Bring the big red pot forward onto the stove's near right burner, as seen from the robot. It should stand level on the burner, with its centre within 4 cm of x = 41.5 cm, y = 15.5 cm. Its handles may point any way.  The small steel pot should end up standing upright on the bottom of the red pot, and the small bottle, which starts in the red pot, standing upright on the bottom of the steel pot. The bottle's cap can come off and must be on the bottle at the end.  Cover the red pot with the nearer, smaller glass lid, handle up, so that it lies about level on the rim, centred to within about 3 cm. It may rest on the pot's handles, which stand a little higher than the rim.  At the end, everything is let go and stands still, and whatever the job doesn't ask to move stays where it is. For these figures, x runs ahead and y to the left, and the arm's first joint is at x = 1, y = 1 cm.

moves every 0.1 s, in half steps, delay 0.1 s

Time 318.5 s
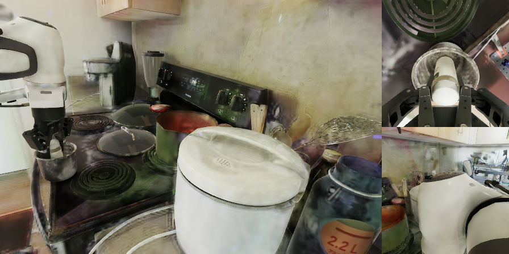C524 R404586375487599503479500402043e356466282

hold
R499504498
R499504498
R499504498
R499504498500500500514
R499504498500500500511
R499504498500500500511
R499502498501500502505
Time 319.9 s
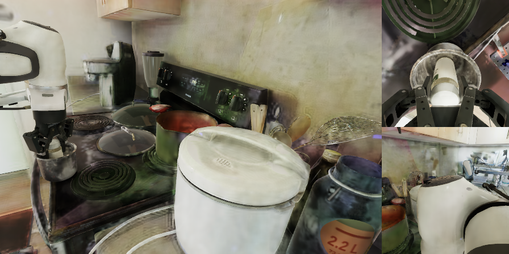C524 R404588375486599502478499402053e357466283

R499492498
R496458497509500500500
R495424498517502498500
R499418494516486496500
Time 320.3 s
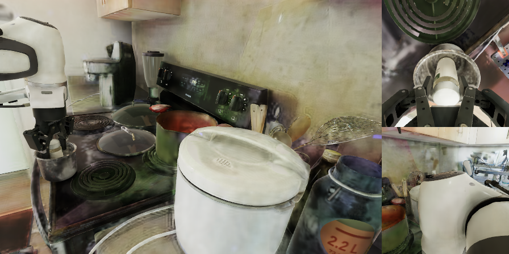C524 R405585375487599505477502403053e355467281

R500424487513470495500
R502452483506456494500
R507476483500450496500
R513494482495446496500
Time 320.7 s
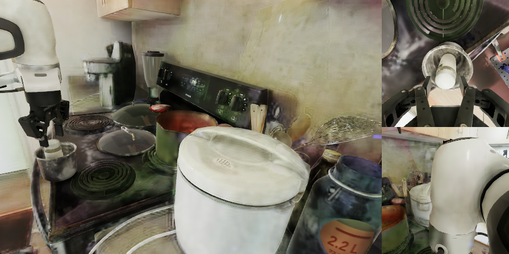C524 R406574374490599510490509401053e350469273

R516502483493446495500
R518504486493444495500
R517504489493444495500
R518504491493444495500
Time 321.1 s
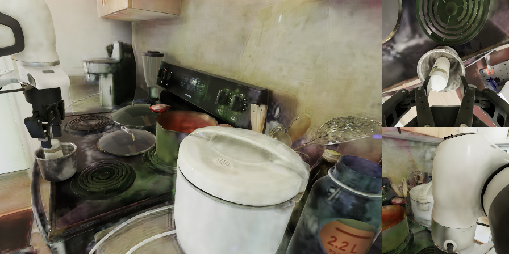C524 R409573371492599507515508401053e350469272

R519504492493444495500
R519504492493444495500
R520506494494442494500
R520506494494446494500
